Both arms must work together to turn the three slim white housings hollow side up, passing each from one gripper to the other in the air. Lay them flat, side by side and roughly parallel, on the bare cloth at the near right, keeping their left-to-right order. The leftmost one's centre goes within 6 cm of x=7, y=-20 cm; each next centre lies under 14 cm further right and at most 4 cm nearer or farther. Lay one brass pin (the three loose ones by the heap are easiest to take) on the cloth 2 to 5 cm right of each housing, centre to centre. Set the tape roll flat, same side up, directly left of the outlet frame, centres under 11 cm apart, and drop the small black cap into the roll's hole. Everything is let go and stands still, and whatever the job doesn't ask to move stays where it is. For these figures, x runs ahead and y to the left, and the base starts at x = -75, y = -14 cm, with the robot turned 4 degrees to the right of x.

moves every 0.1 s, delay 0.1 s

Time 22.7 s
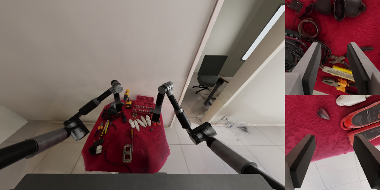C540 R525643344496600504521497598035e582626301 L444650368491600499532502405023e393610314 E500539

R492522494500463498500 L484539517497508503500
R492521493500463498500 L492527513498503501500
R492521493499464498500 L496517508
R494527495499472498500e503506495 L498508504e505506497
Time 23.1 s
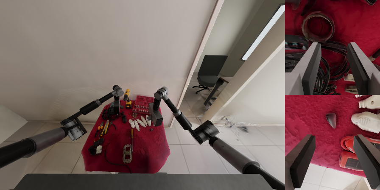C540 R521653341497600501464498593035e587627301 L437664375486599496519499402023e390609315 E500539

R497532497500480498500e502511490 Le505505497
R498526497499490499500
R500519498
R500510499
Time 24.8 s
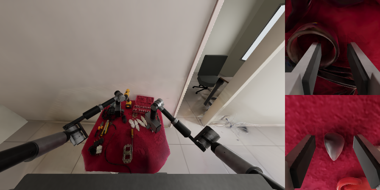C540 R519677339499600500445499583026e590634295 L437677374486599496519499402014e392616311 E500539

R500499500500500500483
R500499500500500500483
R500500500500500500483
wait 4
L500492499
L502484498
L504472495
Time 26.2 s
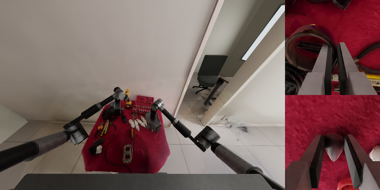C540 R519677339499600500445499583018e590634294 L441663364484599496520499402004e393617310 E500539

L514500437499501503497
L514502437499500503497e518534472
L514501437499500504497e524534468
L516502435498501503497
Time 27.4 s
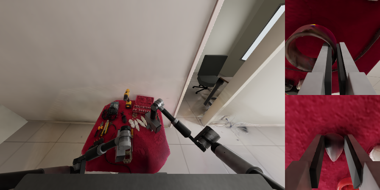C540 R519677339499600500445499583018e590634294 L455670293471595494519499402004e410648274 E500539

L499515497e501508481
L499508499500500500516e507508480
L500502497499500500516
L500500499499500500505
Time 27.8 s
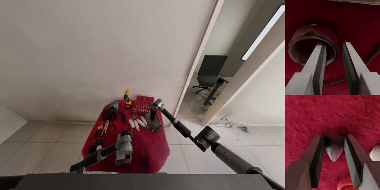C540 R519677339499600500445499583018e590634294 L455676291470595494519499402014e409651268 E500539

L500499501
R500492500 L500492501e512503490
R500485500 L501485501e518502490
R498473499500501501490 L503475504501496499500
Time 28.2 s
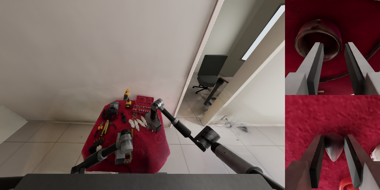C540 R520676339500600500445500583018e590634295 L455674292470595493519499402019e412651266 E500539

R495462497500502502490 L503465511502493498500
R476470484498506511490 L501472525504482495507
R458481470495511518490 L498482538506471492507
R452490461493513520490 L496484542506467492500
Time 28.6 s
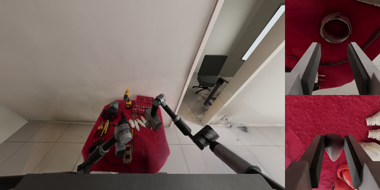C540 R513663335489599498452496588018e587634294 L455662299476597492538502408025e420649268 E500539

R449496459493513522490 L497485542507467492500
R450498459493513522490 L497485541507468492500
R451497459493513522490 L496486541506468492500
R450497458492513522490 L496488535505473493500e499491516
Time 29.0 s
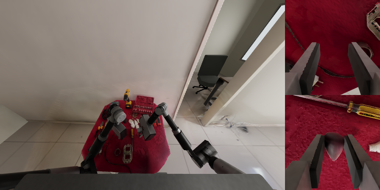C540 R491660318456590495473492596018e580645275 L454656317492600495579503438025e425646273 E500539

R451497458492513521490 L497489528504478494500e494492516
R450500460493512520490e497517441 L497492521503485496500
R450502462493512519490e500513443 L498495513502491498500
R457509475495507511490 L499497506501495499500
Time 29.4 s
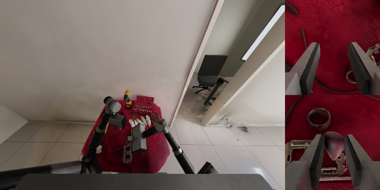C540 R469658303428570499495496600018e576653252 L453653328500600499593499464026e424643278 E500539

R463514488498502505490 Le486499508
R473510495 Le482499509
R483507498e499498511 L498500500
R492503500e504499512
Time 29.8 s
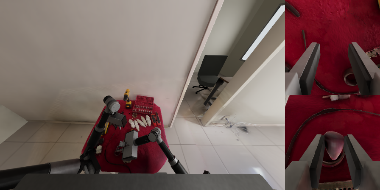C540 R455663298423564500499499600017e573654243 L453652329501600500594499467026e421643280 E500539

hold
hold
hold
hold
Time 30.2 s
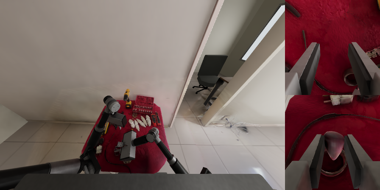C540 R453662297423563500499499600017e573653245 L453652329501600500594499467026e421643280 E500539

hold
R501504498
R503508497
R503510498
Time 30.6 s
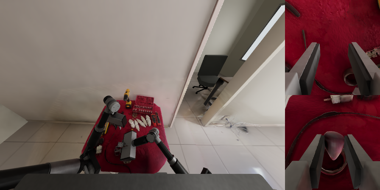C540 R454664297423563500499499600017e574654245 L453652329501600500594499467026e421643280 E500539

R503511499e512502506
R501510499e512501508
R501510500
R501505500500500499514
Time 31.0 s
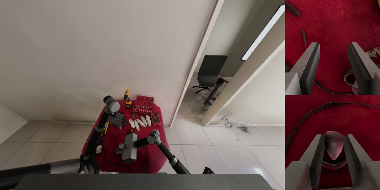C540 R455668297423563500499499600017e578655245 L453652329501600500594499467026e421643280 E500539

R501502500500500499512
hold
Re504500505
Re504500505
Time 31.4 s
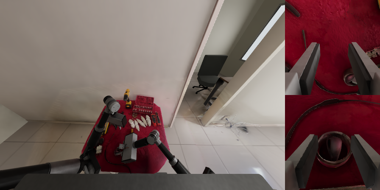C540 R455669297423564500499499600030e578655245 L453652329501600500594499467026e421643280 E500539

hold
hold
hold
R503493500 L503500501500499500500
R506486500 L506501502500497500500
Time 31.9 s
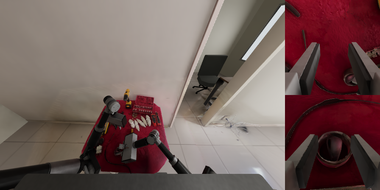C540 R455669296423564500499499600030e579655247 L453652329501600500595499467026e421642280 E500539

R517478502 L511502503500494500500
R528473504 L516503504500492500500e500496506
R543476510499501501500 L521505505500490500500e500495508
R556481514e539502510 L523505507500488501500
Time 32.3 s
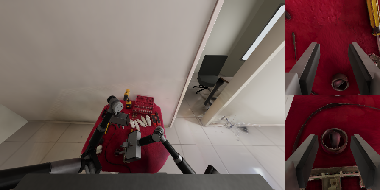C540 R464660297423564499498500600030e583655249 L459654330501600500598499478026e424641281 E500539

R561485520494508499520e536501507 L529506508500485500500
R561489524488514497520 L534506508500483500500
R558492528481520497500 L536507508500482500500e513490508
R557496531475525497500 L539508509500481500500e510489511
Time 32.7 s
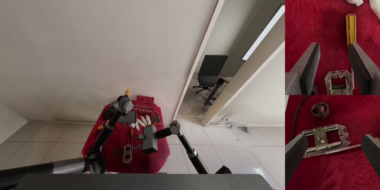C540 R490654306425566501514514598049e596655251 L473657334501600501600499503026e432639282 E500539

R555496531474527497500 L535507510500482500500
R553496531475527496500 L534506509500483500500
R553496530475526497500 L528510506500486500500e509491507
R553495530475526497500 L522514505500490500500e499494509
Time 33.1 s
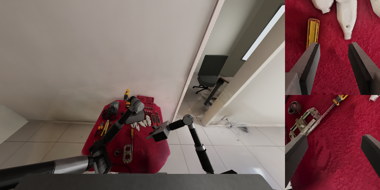C540 R514653318429571503551548571049e598655253 L488661338501600501595499530026e438635284 E500539

R553495532475526497500 L511515504500494500500
R552495531476526497500 L505515502
R545495526479522497500 L502512500e485499509
R537495522483518498500 L500508499e481498514
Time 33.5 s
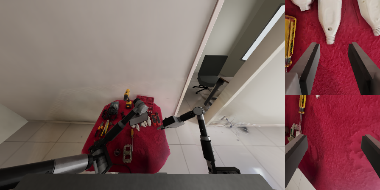C540 R537652330434575502573564524049e600652261 L493667339501600500593499537026e437634286 E500539

R525497516488512498500 L498503502
R516498511493508499500
R507498505497504500500 Le491496509
R501499501 Le491496509
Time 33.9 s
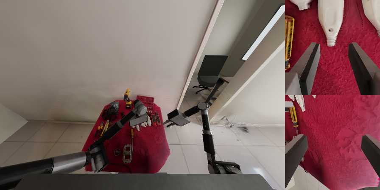C540 R547651336436577500577564501049e602650267 L493668339501600500593499538026e433634289 E500539

R500499501 L498500501
hold
hold
hold
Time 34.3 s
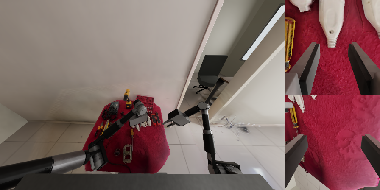C540 R548651336436577500577564501049e602650267 L493669340500600501593499537026e431633290 E500539

hold
hold
hold
hold
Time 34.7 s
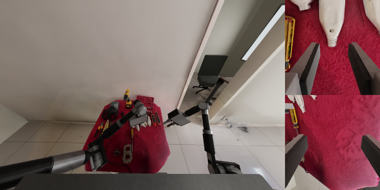C540 R548651337436577500577564501049e602650267 L493669340500600501593499537026e430633290 E500539

hold
L500505499
L500510498
L500512498e488499506
L500513498e486498508
L498512500
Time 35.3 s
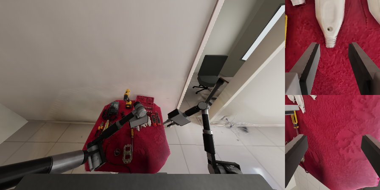C540 R548651337436577500577564500049e602650267 L493672339501600500593499538026e428634291 E500539

L499511500
L499510500
L500510500e493498504
L500505500e494497505
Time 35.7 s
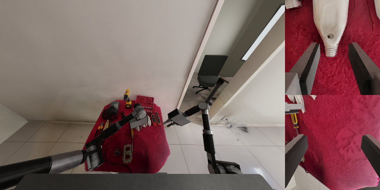C540 R548651337436577500577564500049e602650267 L493677339501600501593499538026e425634291 E500539

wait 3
L500500500
L500501500
L500502500
L500503500
L500504500
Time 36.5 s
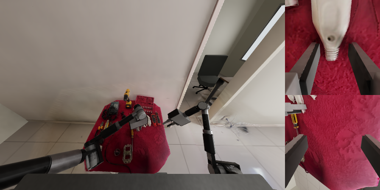C540 R548651337436577500577564500049e602650268 L493679339501600501593499537026e424634292 E500539

L500504499e496498504
L500503500e496497504
L499503501
L500500500
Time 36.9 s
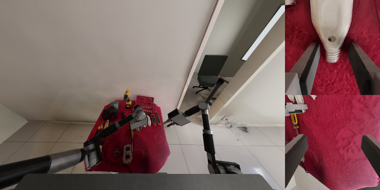C540 R548651337436577500577564500049e602650268 L493680339501600501593499538026e423634293 E500539

L500500500
L500500500
L500499499
hold
L499500500500500500474
L499501500500500501474
L499501499500500501481
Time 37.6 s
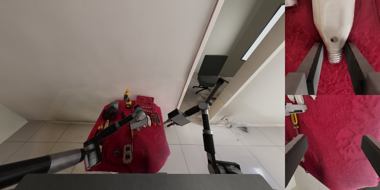C540 R548651337436577500577564500049e602650268 L493680339501600501593499538019e422634293 E500539

L499500500500500500481
L500500500500500500481
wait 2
L502498495
L504497491
L505498489
L505500489
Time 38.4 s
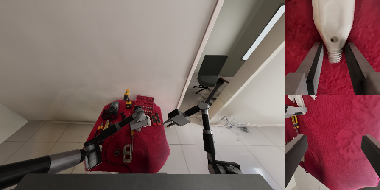C540 R548651337436577500577564500049e602650268 L493680337500600501593500538019e423634292 E500539

L503501494500500500522
L501500498500500500522
L497500505500500500510
L496500510
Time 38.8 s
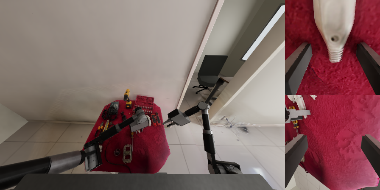C540 R548651337436577500577564500049e602650268 L494680334500600501593500538041e423635291 E500539

L494499515
L492499518
L494500514
L496502510
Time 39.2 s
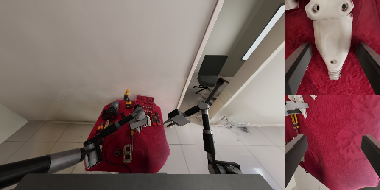C540 R548651337436577500577564500049e602650268 L492680340500600500593500537041e422633293 E500539

L498501505500499500460
L499500502500499500460
L500500500500500500472
L500500500500500500472
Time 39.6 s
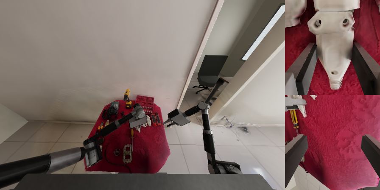C540 R548651337436577500577564500049e602650268 L491680342500600501593499538029e422632295 E500539

L500500500500500500472
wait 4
R498499501500500501500 L499493501
R496499501500500502500 L499485501
R493498503500500505500 L501472500500500499490
R490498504500500507500 L502460500501501498490
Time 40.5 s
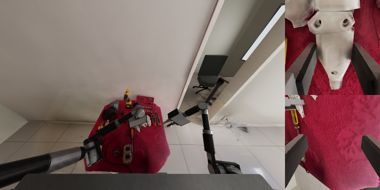C540 R547651337434575500575566500049e601650267 L490676342500600500593500538029e421632295 E500539

R487497505500500508500 L505464502503503487490
R485496507500500509500 L506473502504504478490
R482496508499500512500 L504482501505504476490e460517487
R479495509499500514500 L504488501505504475490e458519482
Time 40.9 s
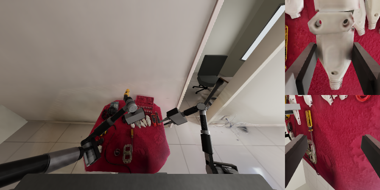C540 R542650340427568501568573501049e598650266 L493662343518598504592482534029e418633295 E500539

R477495510500500514500 L501489500504504476490
R476495510500500515500 L502489500504504475490
R476495510500500516500 L503489500505504475490
R475494510499500516500 L503490500504504476490
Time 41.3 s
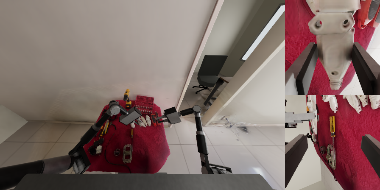C540 R531647345412547501547588501049e590650264 L496655343559580509577441523029e402643283 E500539

R475494510499500515500 L503490500504504476490
R476494511500500515500 L503489500504504475490
R477494510500500515500 L502489500504504476490
R478495509500500514500 L503489499504505476490
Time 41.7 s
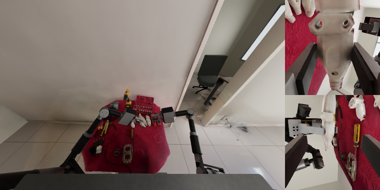C540 R520645349403525500525597501049e583649264 L499649343586550508549414512029e396650269 E500539

R481495508500500512500 L503490500504504476490
R484496507499500510500 L503489502504504476490
R487497506499500508500 L503490501503504479490
R489497505500500507500e500499503 L502492502502502483490
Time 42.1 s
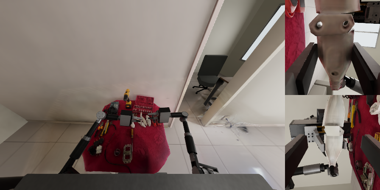C540 R512644353400508500508600500049e577648264 L500644343599516504516401503029e396653260 E500539

R493497503500500505500e504500502 L501494501502501488490
R496500502500499502500 L501496500501501493490
R498500501 L501498501500501497490
hold
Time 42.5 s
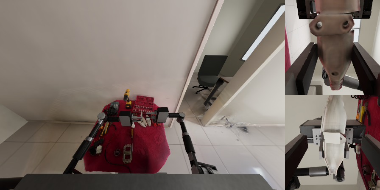C540 R509643354400501500501600500049e577648265 L500642343600500502500400501029e400653259 E500539

hold
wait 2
R494500500
R489501500
R481501500
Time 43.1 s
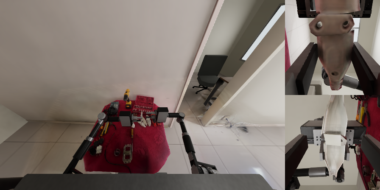C540 R508643354400501500501600500049e576647265 L500642343600500502500400501029e400653259 E500539

R475501499
R480499499e498500498
R486499499e503501499
R493501499500500500460
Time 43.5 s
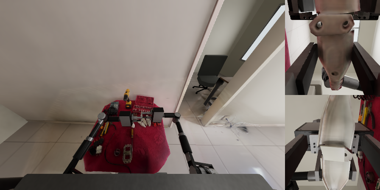C540 R499643354400501500501600500049e573647265 L500642343600500502500400501029e400653259 E500539

R498500499500500500460
R500500500500500500469
R500500500500500500469
R500499500500500500469
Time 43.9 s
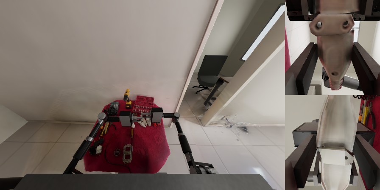C540 R498643354400500500500600500031e574647265 L500642343600500502500400501029e400653259 E500539

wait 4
L500499500501500500516
L499499500501500500516
L499500500500500500508
L499500500
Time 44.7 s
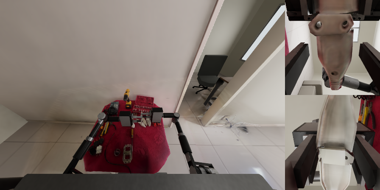C540 R498643354400500500500600500031e574647265 L500642343600500501500400500046e400653259 E500539

R508500500e513503500 L491500500
R516500499e518505500 L483500500
R511506492500500490490 L476502502498498505494
R504510487500500482490 L471505504496496509494
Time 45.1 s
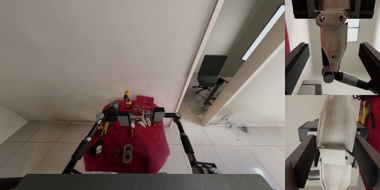C540 R502643354400503501503600500031e578648265 L496642344600501502501400501043e398653259 E500539

R499512481501500478490 L484509507494493516500
R495513478501500475490 L498511510491491522500
R493514476501499474490 L502510509491491523500
R493513477501499474490 L503510510491491523500
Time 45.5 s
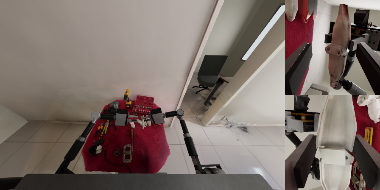C540 R501648347405533501533595500031e582650262 L490646346597524510522403513040e391652259 E500539

R493513477501499473490 L503510511491491524500
R494512477501500473490 L504508510492491524500
R493511477501500473490 L504507510492491523500
R492511477501499474490 L503508511491491523500
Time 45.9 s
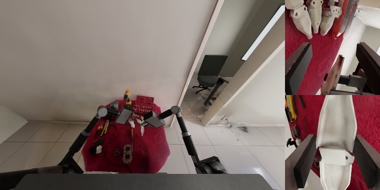C540 R500656335431573500573569499031e583649267 L490652352575563517555425535040e394647273 E500539

R492510478501499474490 L504508511491491523500
R492511478501499474490e482484526 L504507512491491523500
R492511477501498473490e479481526 L503508511491491524500
R493511478501498473490 L504506512491491523500
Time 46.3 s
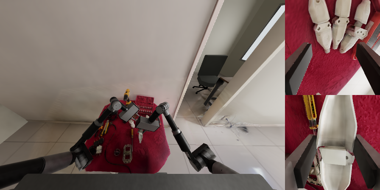C540 R497661325466594500594534500031e575643276 L491658356545588514571455554040e406637291 E500539

R493514480501499476490 L504507511491491523500
R493518482501499479490 L504507511491491523500e534456536
R495524489501499489490 L503514509493493519500e525461529
R497530496e508503500 L501518509495495515500
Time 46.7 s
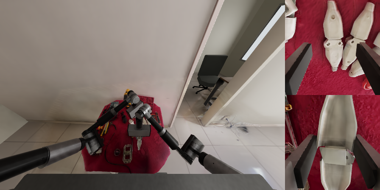C540 R494668317498600501600502501031e565637281 L492663361511599505572489569040e420622305 E500539

R501525499e512503503 L501518504497497508500
R503516500 L502515501
R501507500500500499514 L500509500e495497504
R500502500500500499512 L499503499e493494506
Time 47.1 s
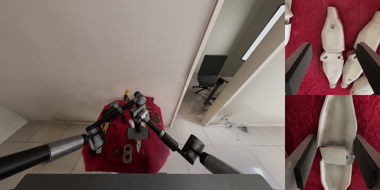C540 R494676316499600501600500502031e567638281 L493669362500600501570499572040e426617308 E500539

R500501500500500500505 L498500501
Re504498505
Re504498505
hold
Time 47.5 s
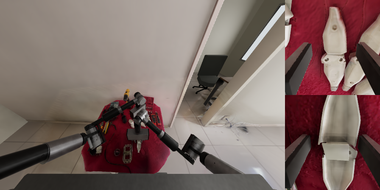C540 R494678315500600500600500502044e567638281 L492670362500600501570499572040e424616309 E500539

hold
hold
hold
R500492500
